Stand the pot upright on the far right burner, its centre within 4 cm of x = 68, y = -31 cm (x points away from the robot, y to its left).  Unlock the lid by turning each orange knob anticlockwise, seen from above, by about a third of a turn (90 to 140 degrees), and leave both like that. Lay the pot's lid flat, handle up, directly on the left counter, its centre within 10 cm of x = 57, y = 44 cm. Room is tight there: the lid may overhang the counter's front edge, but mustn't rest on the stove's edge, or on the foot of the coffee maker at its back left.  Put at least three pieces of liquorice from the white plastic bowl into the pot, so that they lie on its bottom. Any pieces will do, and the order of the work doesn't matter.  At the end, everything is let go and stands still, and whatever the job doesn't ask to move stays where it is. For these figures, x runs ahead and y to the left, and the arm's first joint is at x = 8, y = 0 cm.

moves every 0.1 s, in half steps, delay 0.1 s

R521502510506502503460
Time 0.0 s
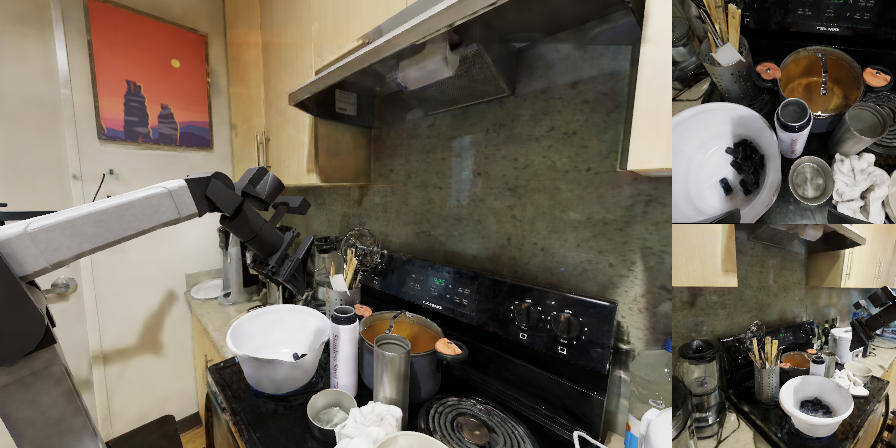C507 R476551385550567555573501432074

R541506519515504506460
R573514535526508515464
R595530549531510524486
R606542560536510532506
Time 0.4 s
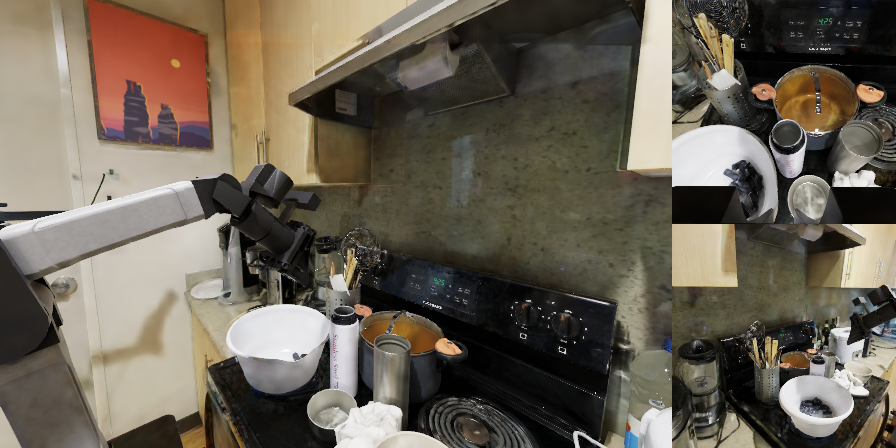C507 R487549389554559560570510429024

R605544566541508535500
R603536566545506535500
R603532566547506535500
R602532564547508537500
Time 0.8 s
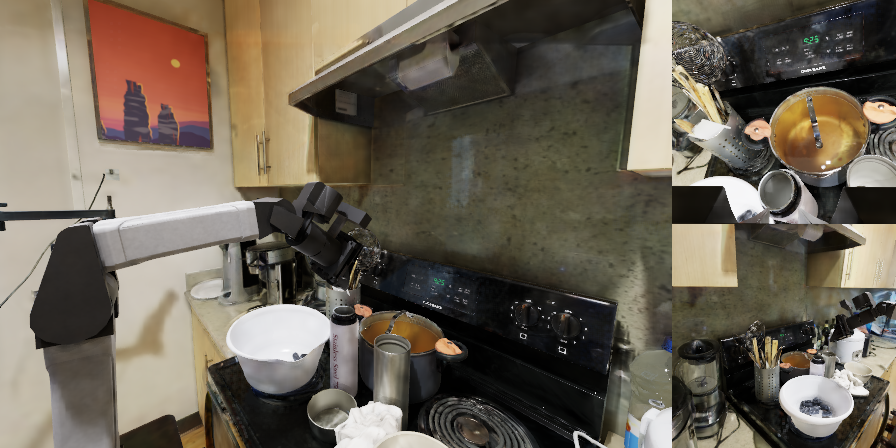C507 R508553399552549570563533429024

R602534564547508539500
R604536562547508539500
R606538560547510539500
R606542560547510539500
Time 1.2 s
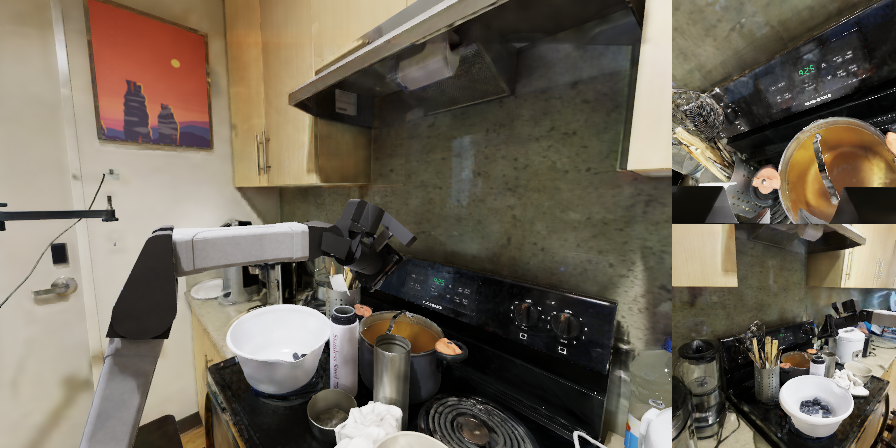C507 R527555409552536578554557438024

R608544559545510541500
R597560553539506540500
R588574546535502536500
R565594534524494531500
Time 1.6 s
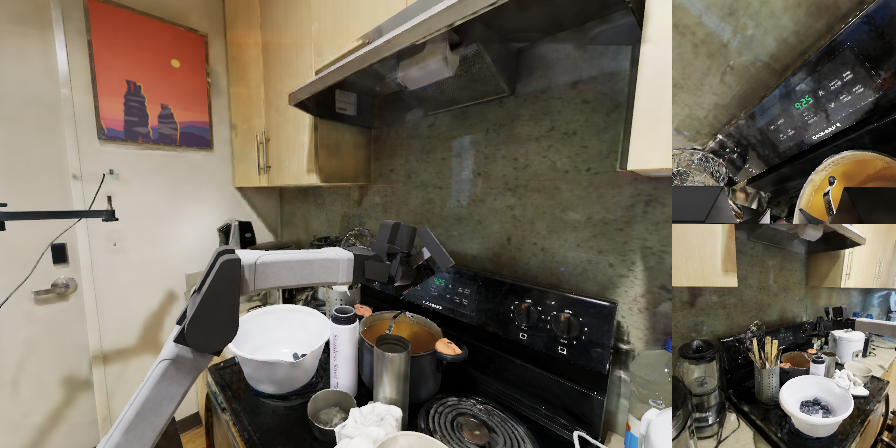C507 R545559419552523582544575451024

R546608527513486527500
R528614519506482519500
R520610516504480514500
R511596509501486510500
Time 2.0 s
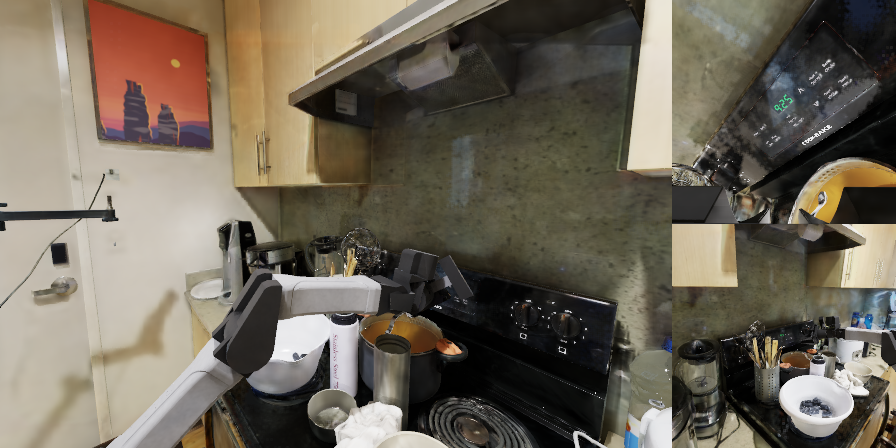C507 R551572423545522587541581458024

R506584503499490508500
R502564498499494508500
R502560496497496510500
R501566494495498513500
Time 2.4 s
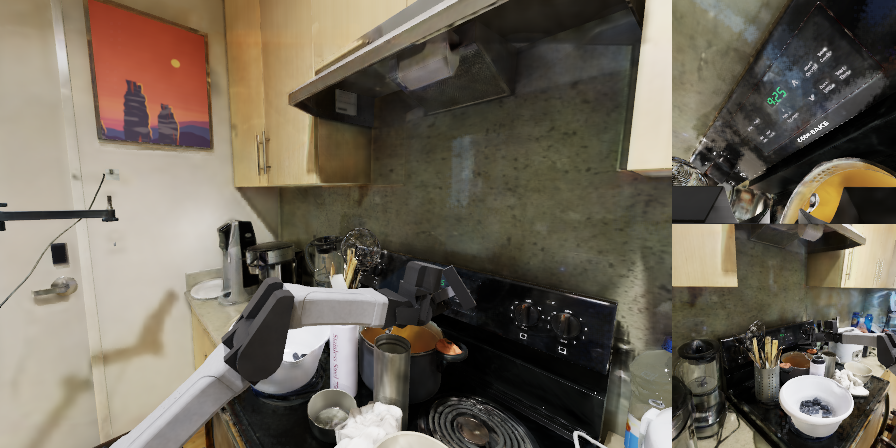C507 R552574425542519589544581462024

R501568492494498515500
R503568492494498515500
R503570492494498515500
R503566494494500513500
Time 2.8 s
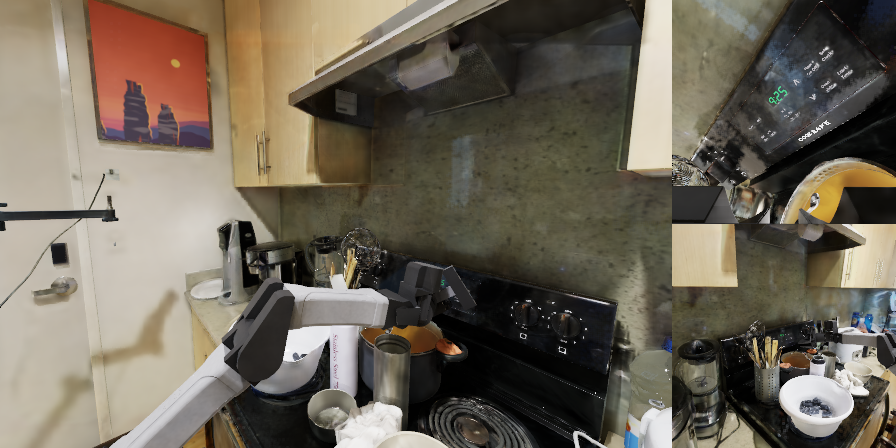C507 R552575424542519589544581462024

R501552494495500511500
R500526498497500506500
hold
R500490500
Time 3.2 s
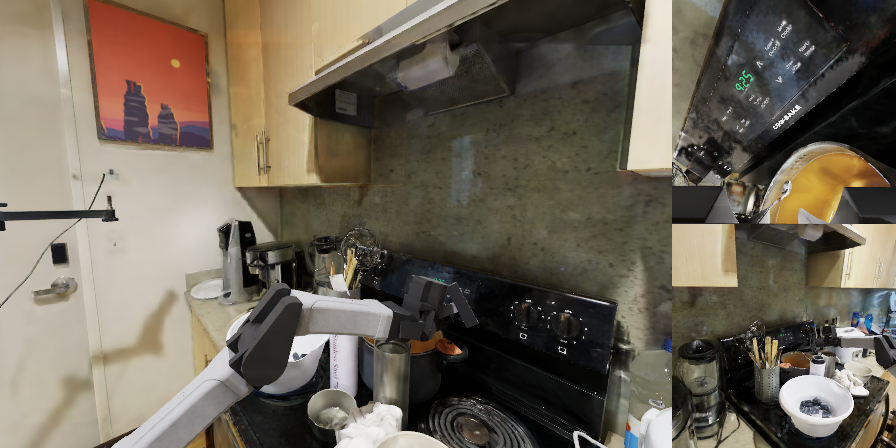C507 R552584423540524588538583460024

R500488502
R500488502
R500488500
R500488500
R500488500
R500488500
R500490502
R500490500
R500490500
R500490502
R500490500
R500490500
R500490500
R500490500
R494490513
R487492526
R480494535
R477494541
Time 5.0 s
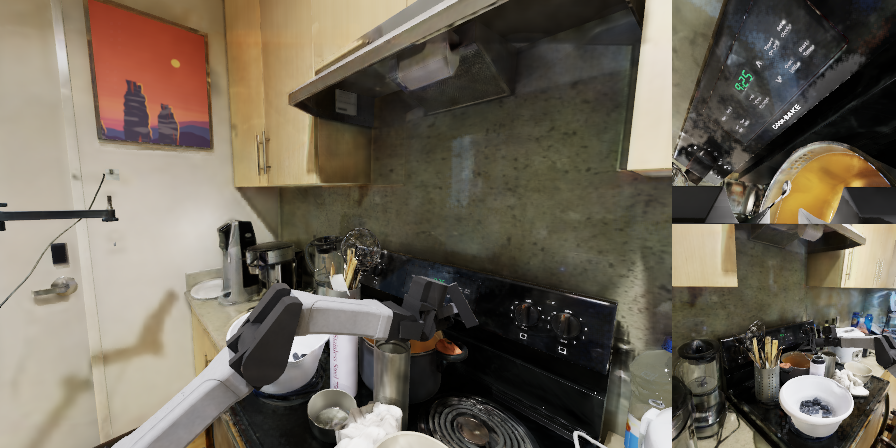C507 R552584424541524588539583460024

R468500548
R461504547500502502500
R459508541
R458506533498504504500
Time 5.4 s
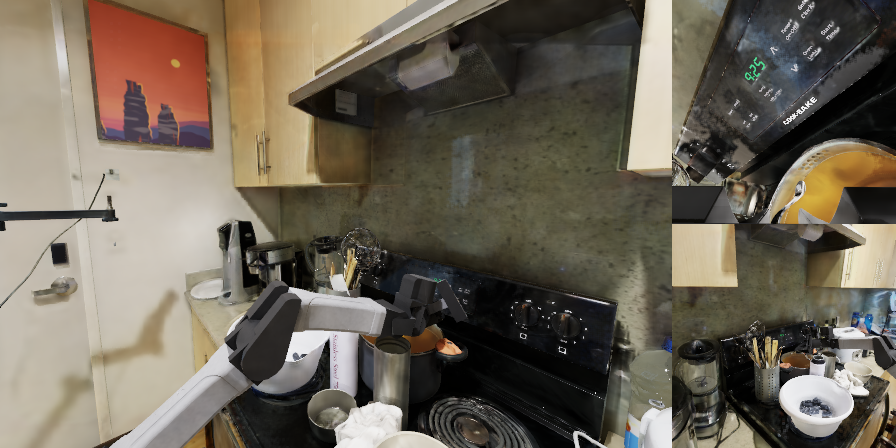C507 R548585430541522589541582460024

R467500524499504506500
R474500519
R482500514
R485500510
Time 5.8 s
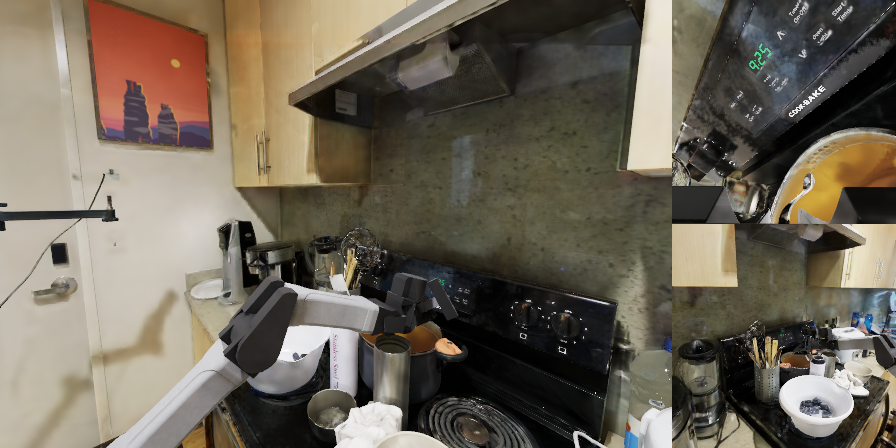C507 R546584432542523588540582460024

R485500510
R485500510
R489500507
R493500505
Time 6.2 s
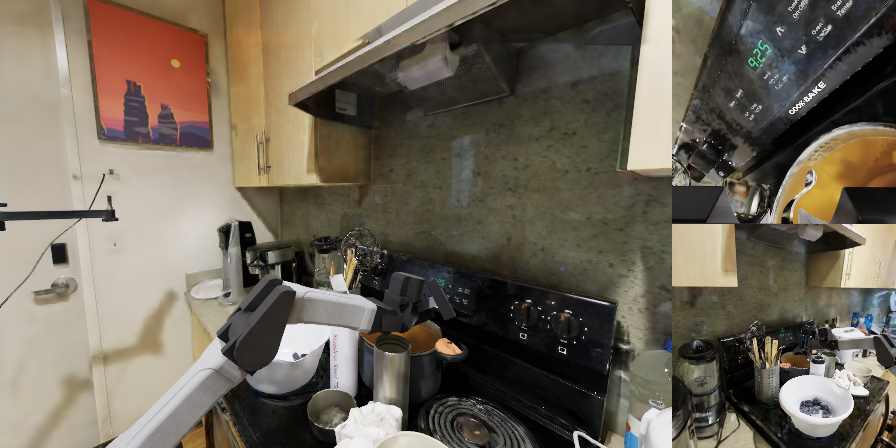C507 R545585433543524587538583459024

R493500505
R493500505
R493502505502496500476
R493504505502496500476
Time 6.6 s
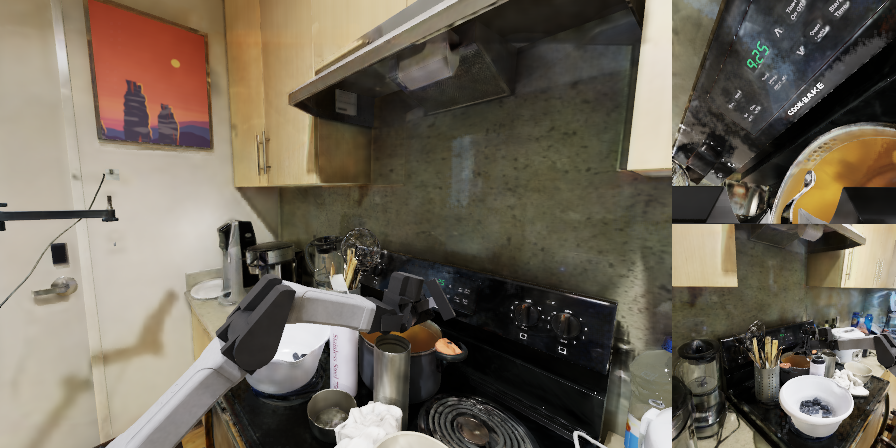C507 R545586432544525586537583457010

R493496505502496498489
R495498505500496500493
R495486505508496503493
R497474506515496508493
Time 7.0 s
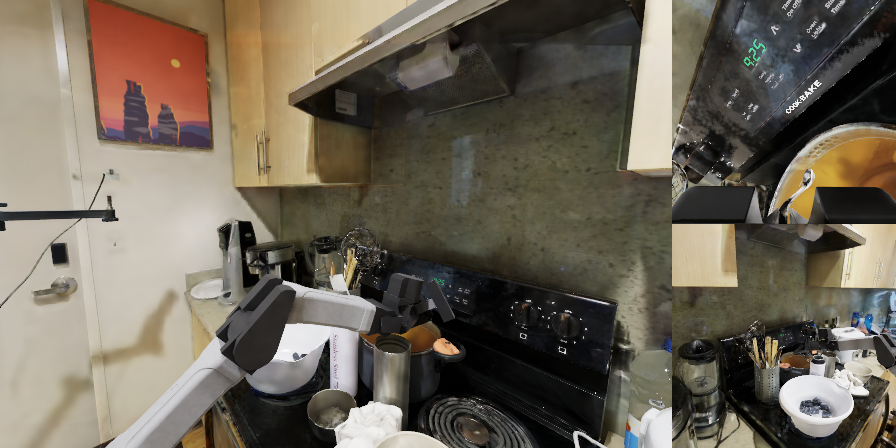C507 R545585433543524587537583459007

R497464506520496512493
R499454506524496513493
R501444506526496511494
R505436505525498509494
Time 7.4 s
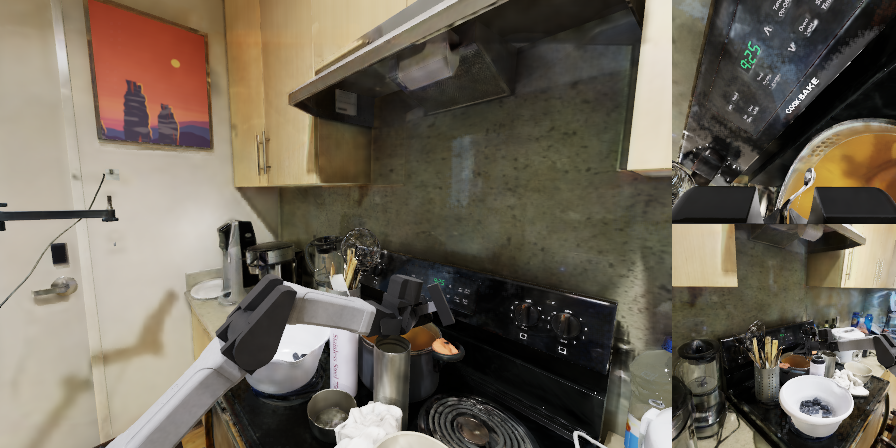C507 R544585433543523587531587462006

R510420503525502505494
R516404502522506501494
R524388501520512498494
R530372500519516494494
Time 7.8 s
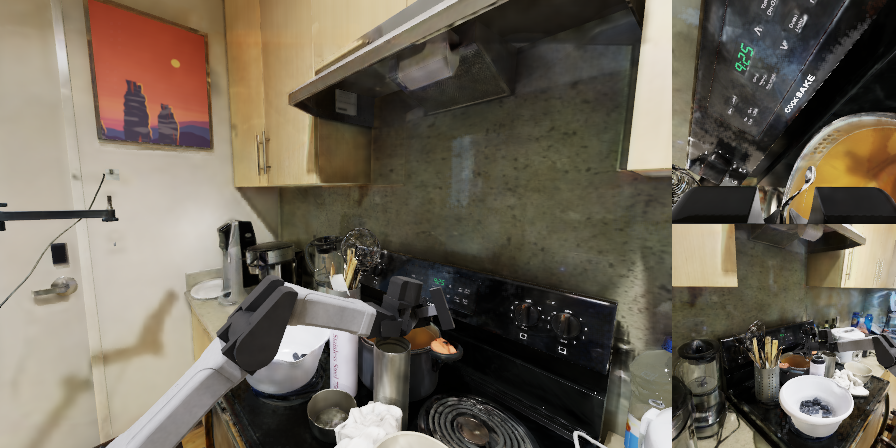C507 R544584434543522588525590465006

R530372498519514490494
R530374496521510487494
R528376497520508485494
R526376497522506483494
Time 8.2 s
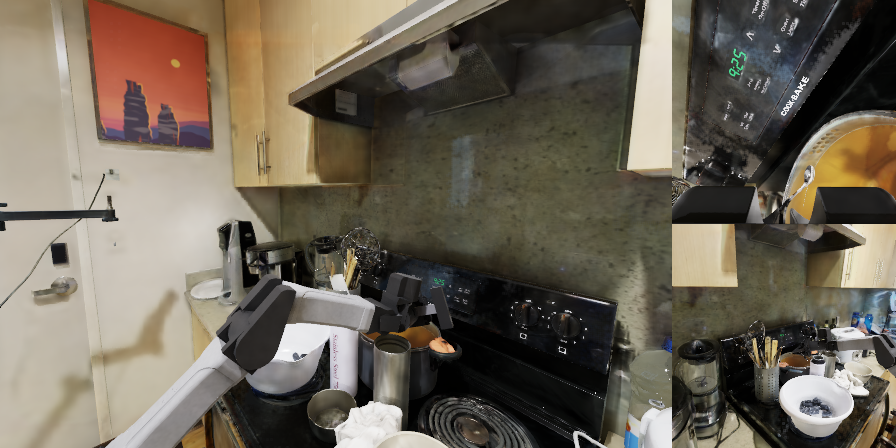C507 R545584435546525585520591462006

R524376497522506483494
R524378495522504483494
R522380495522504481494
R516384498520502479494
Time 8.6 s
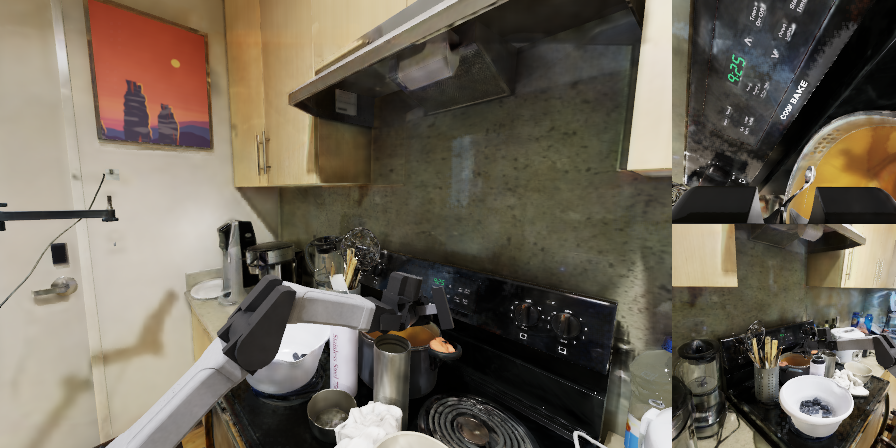C507 R546583435548525584517591463006

R508388499518498480494
R504392500516496480494
R502404500514496482494
R500422498510496485494
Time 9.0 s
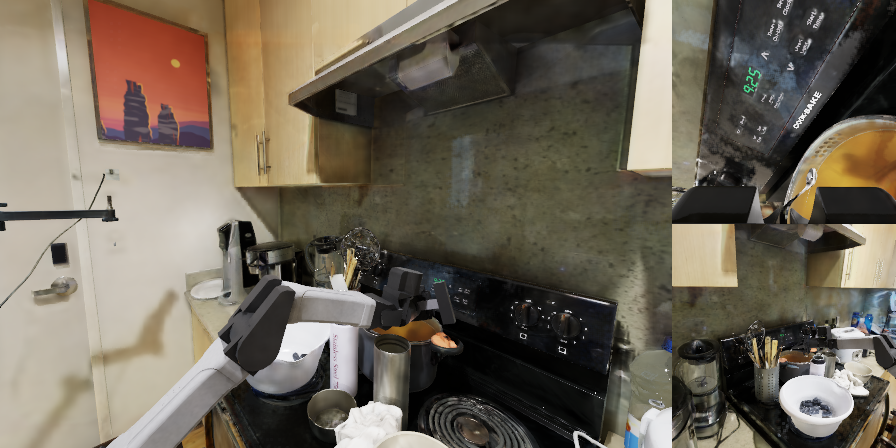C507 R548576436549520585520592467006

R498448496507498489494
R497472494503500494494
R496484497
R496486497
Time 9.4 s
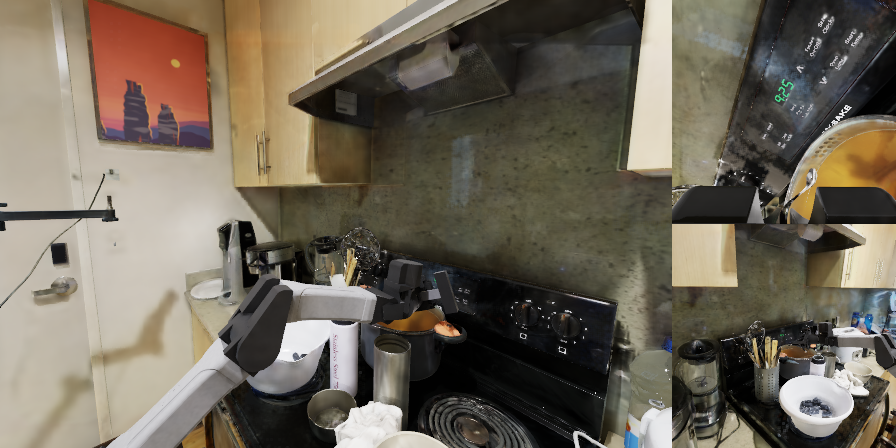C507 R548572435548515586524592470006

R496486497
R512490480500506498494
R526492465500512498494
R546496444500520498494
R562502428500526498494
R570508415498534500494
R572512413496538502494
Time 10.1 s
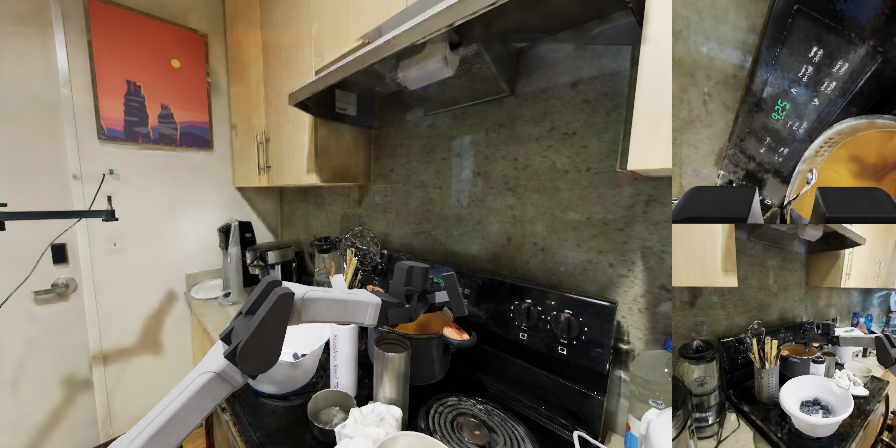C507 R554571429553513584524592470006

R570512411496542502494
R562498416498544502494
R554488417500538500494
R548474418502534498494
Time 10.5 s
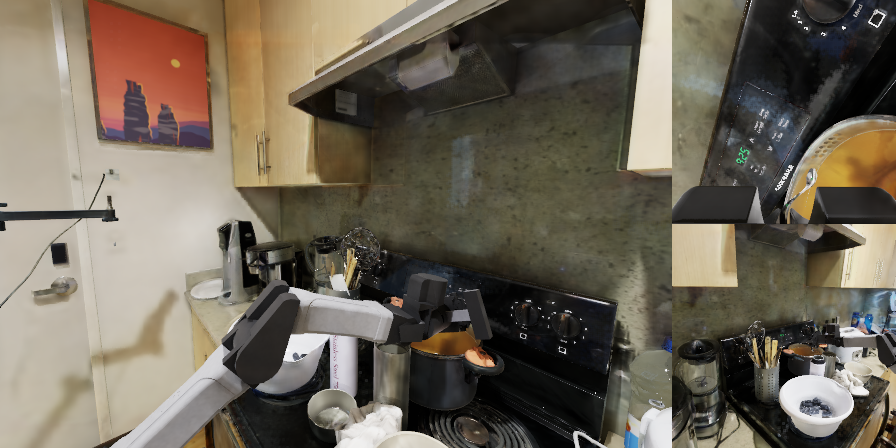C507 R566577416568517571515592463006

R542464414502526496494
R539460409503522494494
R533462403501518494494
R526466400501514494494
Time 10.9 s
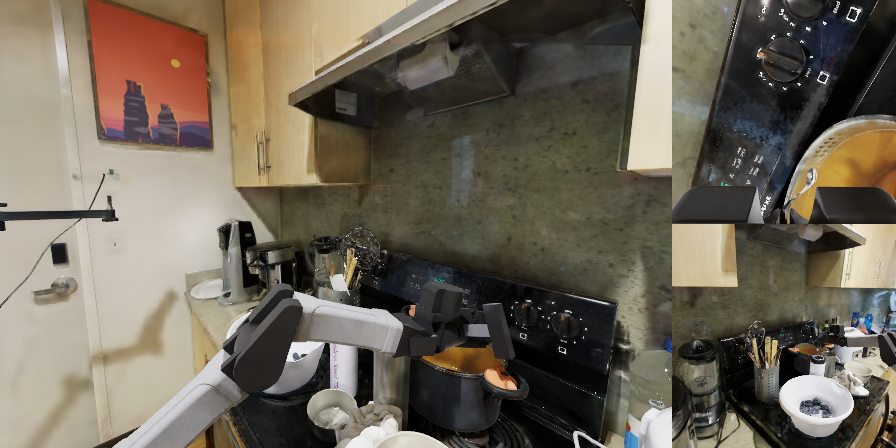C507 R575578401577517562510592462006

R515474408502508496494
R506480417
R495486444
R486492469497496494494
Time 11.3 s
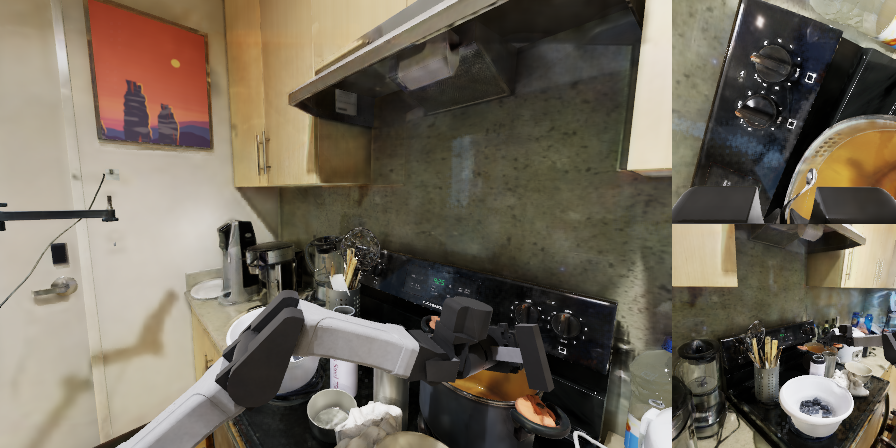C507 R581579384581516557508592462006

R481502490496494497494
R476514505496494498494
R477526511494492499494
R479540511494494501494
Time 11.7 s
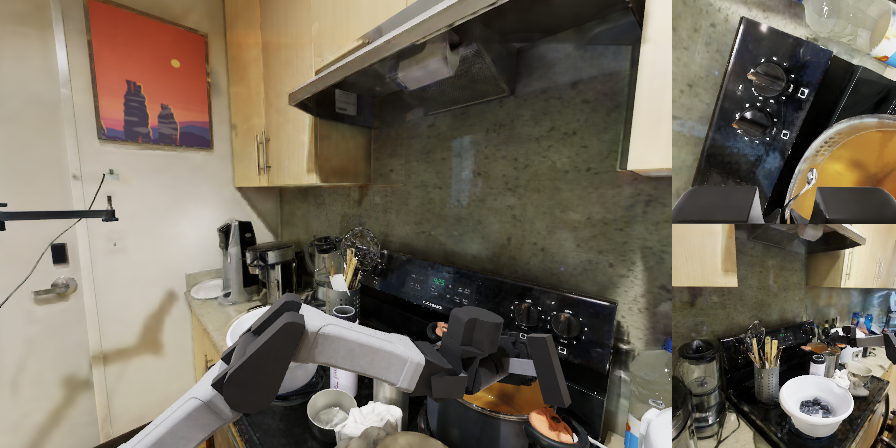C507 R582580382581514557511592462006

R483552508492496503494
R485568506491498505494
R487570506491500507494
R488570503489500509494
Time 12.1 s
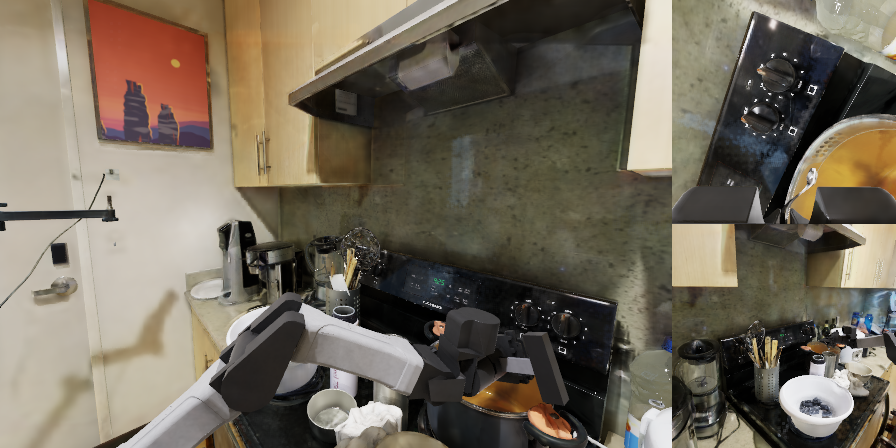C507 R580578382580510560516592463006

R490572503489502511494
R492572503489502511494
R492572503489502511494
R492572503489502511494
R492572503489502511494
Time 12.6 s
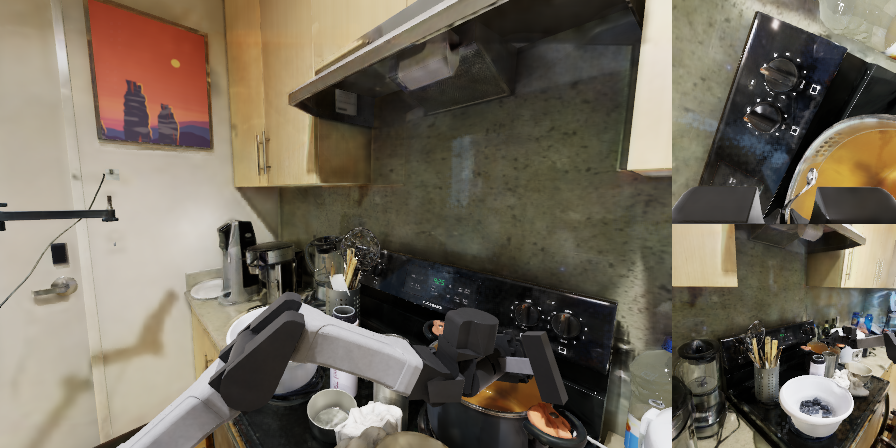C507 R580578382580510559516591463006

R494570503489502511494
R497568504492500513494
R498564504494500513495
R498562502495500513495
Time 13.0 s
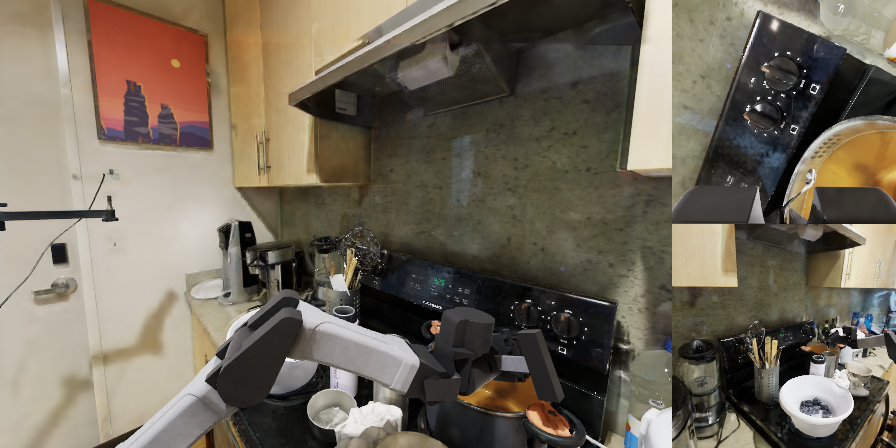C507 R579579382580510559517591461005

R500562502495500513495
R500560502495500513495
R500558502495500513495
R500556502495500511495
R498554502497498510495
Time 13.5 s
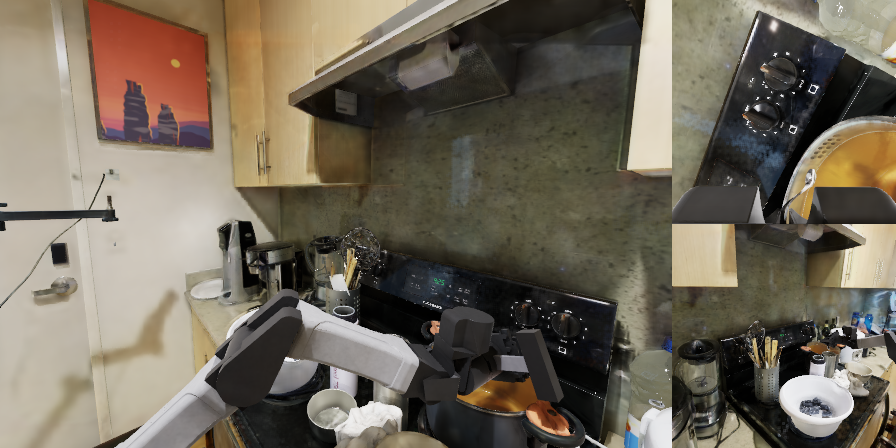C507 R579579382581511558517590460005

R498540502487498510495
R498526502479498509495
R500508502470498506517
R504480502469498496517
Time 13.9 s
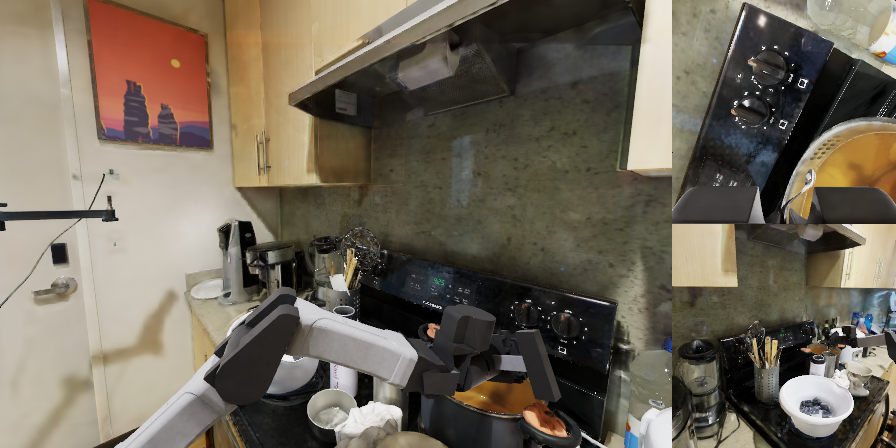C507 R578581382580519557511589455006

R506476501477498495514
R511480495485502492500
R519474476493502493500
R523470459497502494500
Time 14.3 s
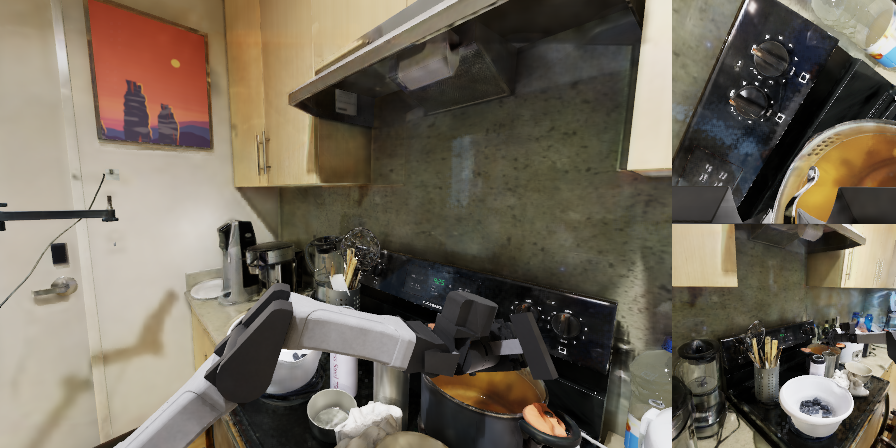C507 R577581383578526557512583445021

R530462446499504492500
R532458436499504490500
R529442436482510486500
R523432443466514482500
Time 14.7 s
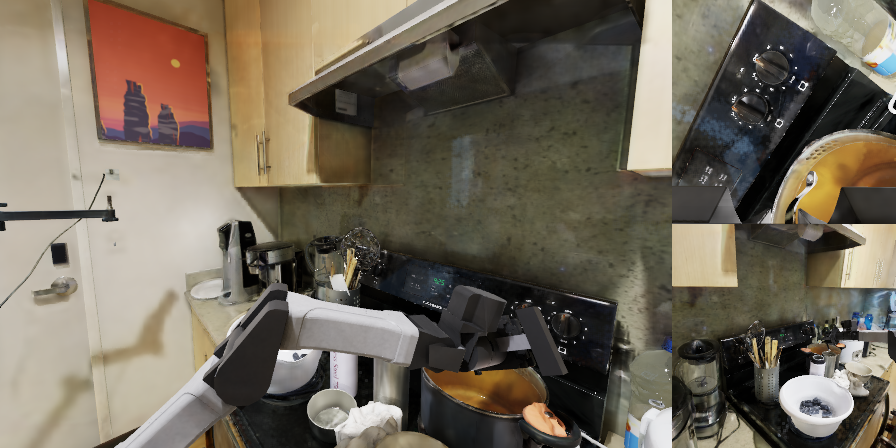C507 R578577378578528555512581442022

R513424460448520474500
R508420467436524470500
R489428495432526468540
R476432521429524464540
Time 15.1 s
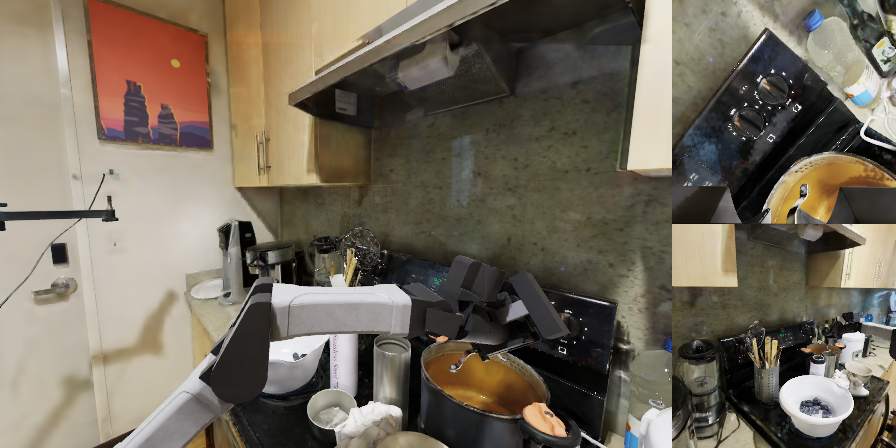C507 R578569374585534541514561422036

R453462548434524470530
R439504562439526479509
R438540566442528487500
R439560566442530491500
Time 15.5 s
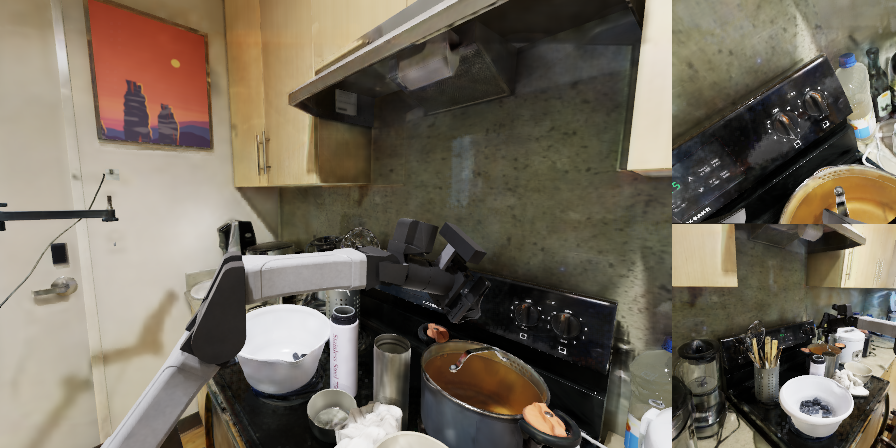C507 R566560392591528529519533408066

R442562557444532491500
R444550553448534488500
R462550533458536489500
R480564517467540492500
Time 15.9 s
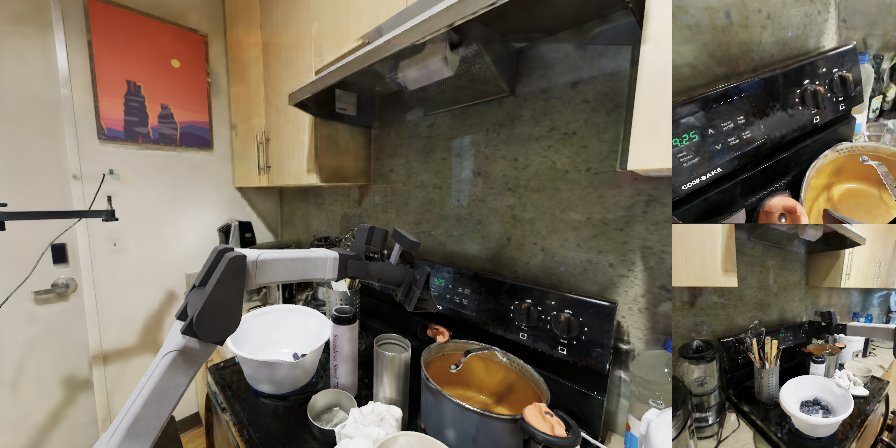C507 R553565409595526516514509401066

R500596500476540501500
R511626495481540506500
R519614490485532508500
R521580487491524505500
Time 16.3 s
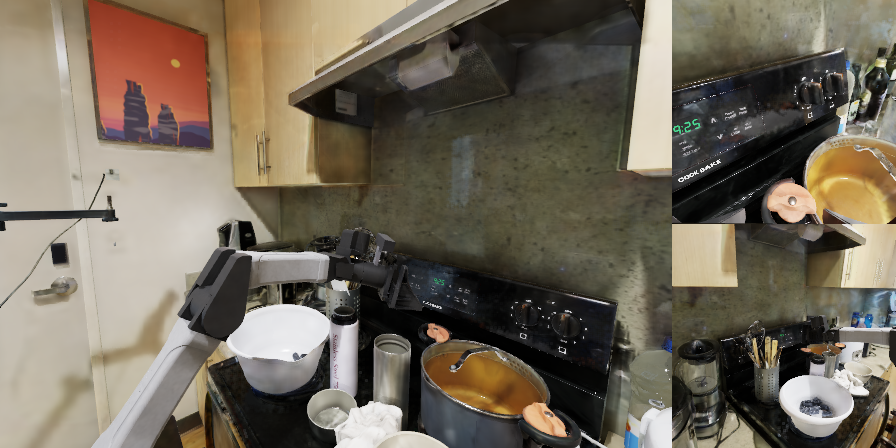C507 R551574410597525500500499400066

R515548492496516502500
R513532494500512502500
R514534498500508502500
R514534500500506502500
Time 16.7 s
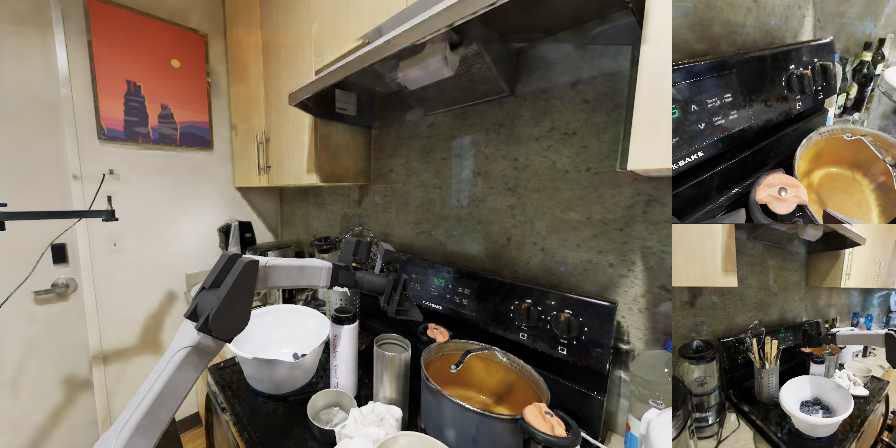C507 R551575409597525496496499400066

R512534501
R508528501
R506512499
R504498500
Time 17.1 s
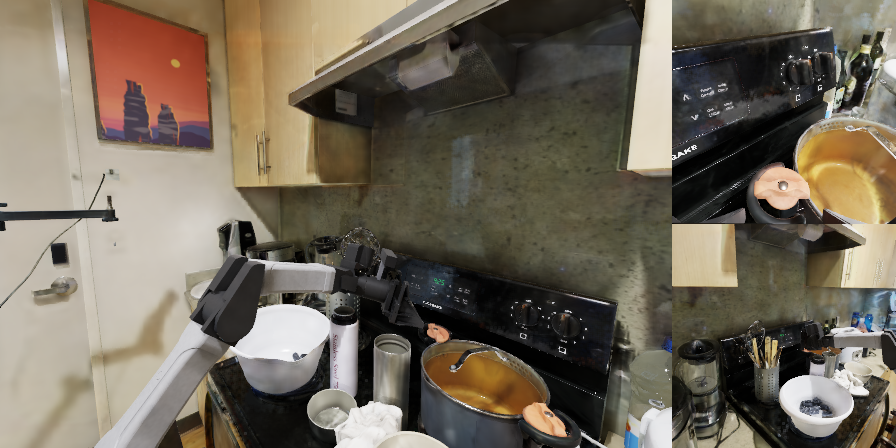C507 R552581409596527494494497400066

R504490498
R502494498
hold
hold
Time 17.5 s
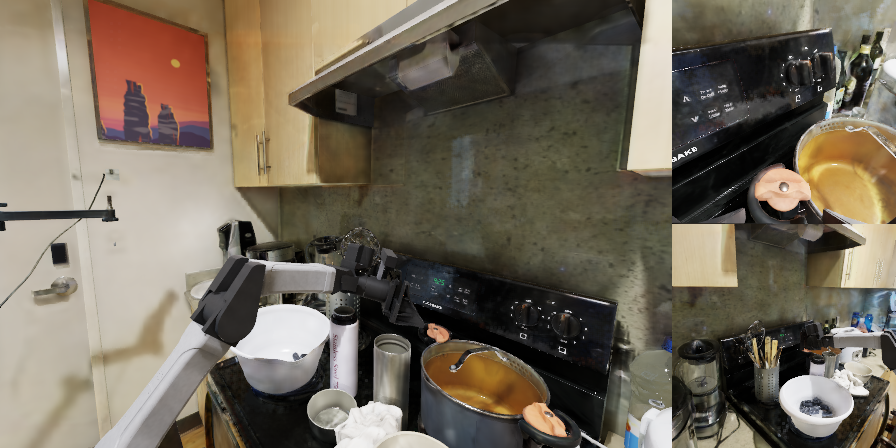C507 R552580410596526494494498400066

R524504497500500498500
R546510496500498496500
R560520497
R567534488494496499500
R553538488492496501500
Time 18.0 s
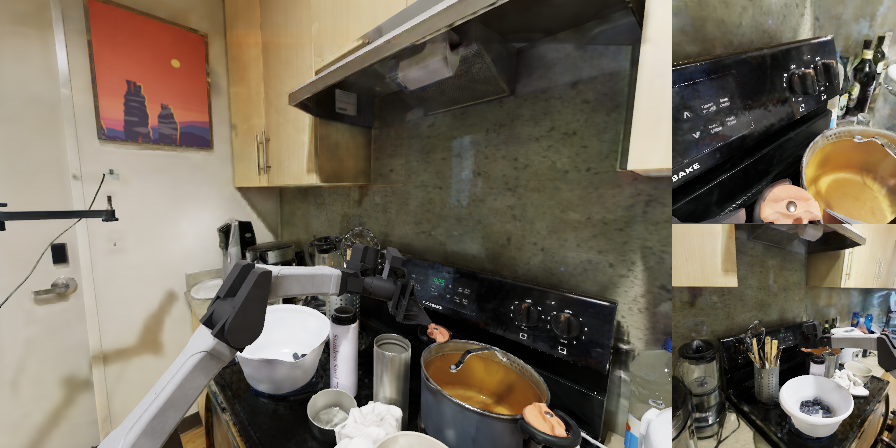C507 R560580410597522494493502400066

R533534492492494501500
R518528500494492501500
R513524505496492500500
R508526499493494505500
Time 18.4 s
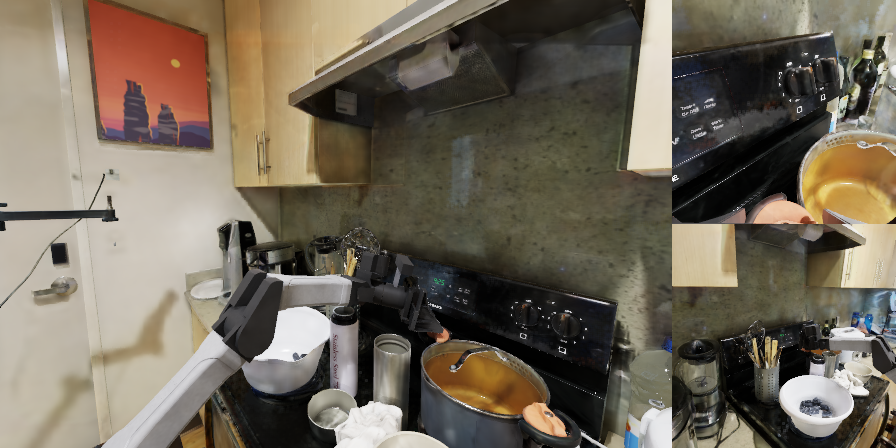C507 R564582409598520494493502400066

R505532495491496507500
R505530495491496507500
R505524495493496505500
R505520495493496505500
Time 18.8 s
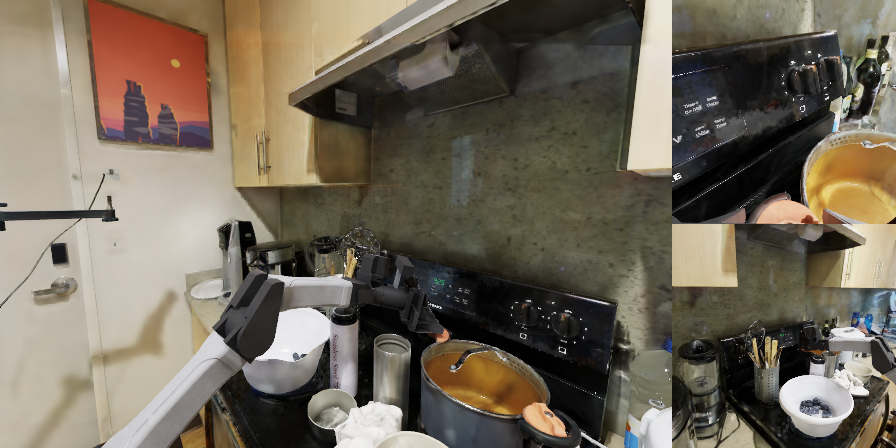C507 R564584410598521494494501400066

R505518493493496505500
R503518494495496505500
R503514496
R500510500
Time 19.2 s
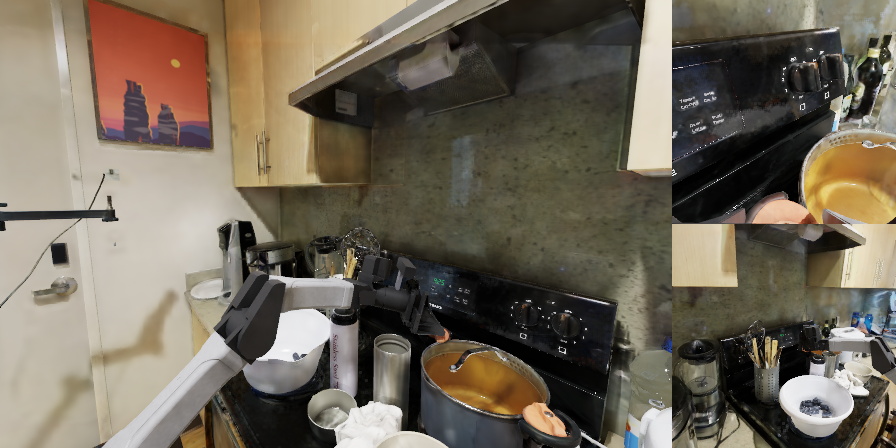C507 R565585409598522495495500400066

R498508500
R498508500
R498504500
R498504500
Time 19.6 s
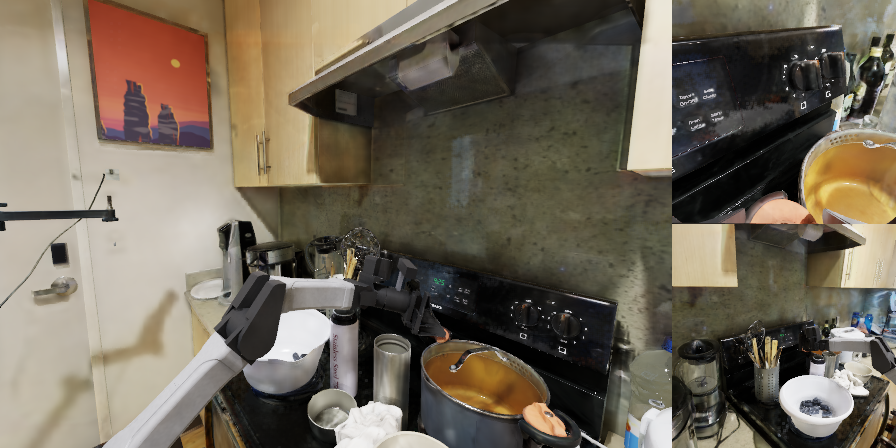C507 R565585409597522496496499400066

R498504500
R498504500
R498504500
R498504500
R498504500
R498504500
R498504500
R498504500
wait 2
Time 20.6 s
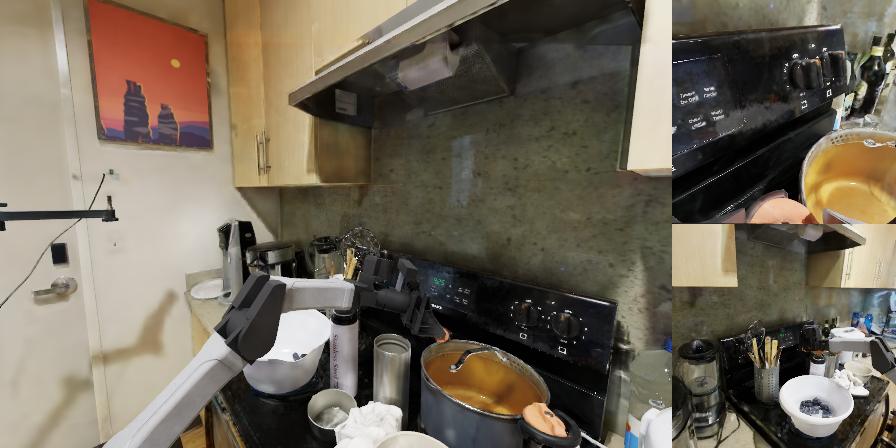C507 R565586409597523496496499400066

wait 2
R498500500500502500495
R500500500500502500495
R500500498500502500495
R500500496500502500495
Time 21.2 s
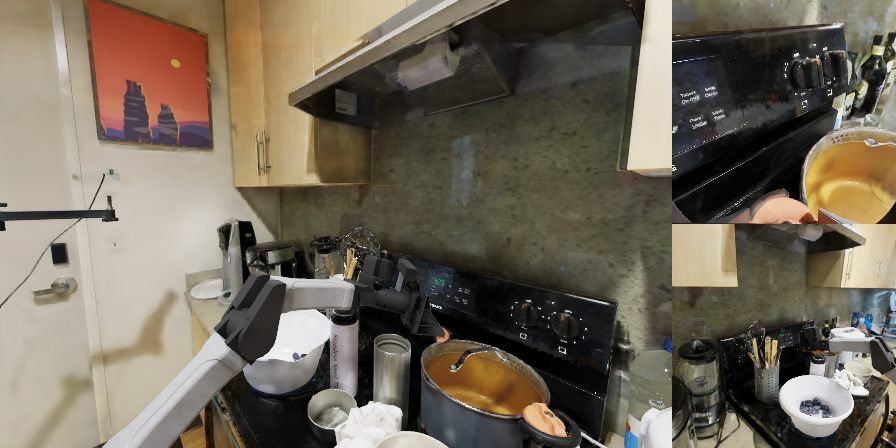C507 R565586409597523496496499400059

R500500498500500500495
R500500498500500500495
R499500512500492500495
R501498524500484500495
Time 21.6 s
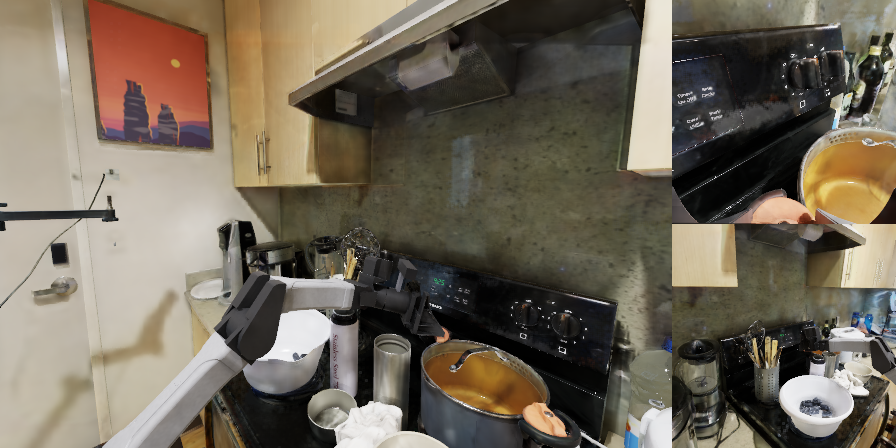C507 R565586409597523496496499400051

R499498526500470500495
R497496529500456500495
R492498533498440502495
R488498536498430502508
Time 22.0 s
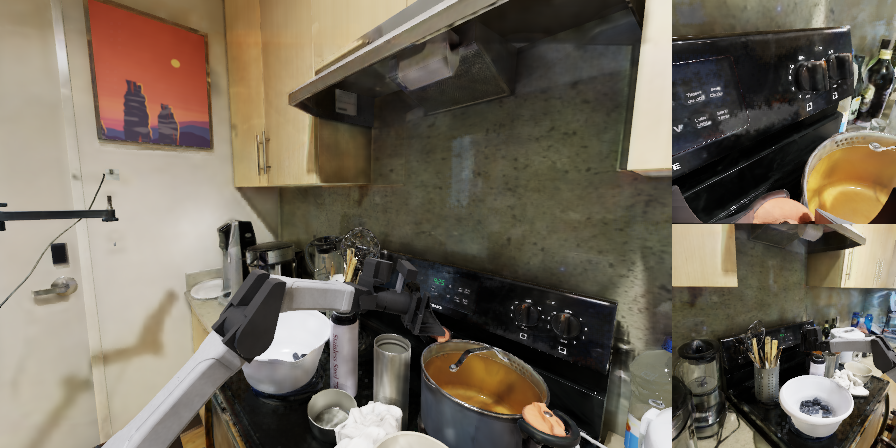C507 R565586410598521506506499400051

R482500536498422502500
R478500537498418504500
R472502536498414504500
R468502534496412502500
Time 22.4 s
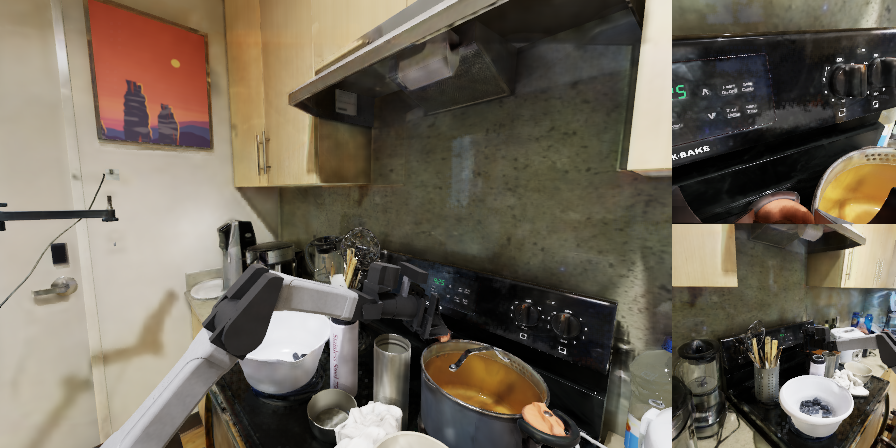C507 R565586411591522535536500407051

R465502530496412502500
R463504529498414500500
R463502525498418500500
R464504520498420502500
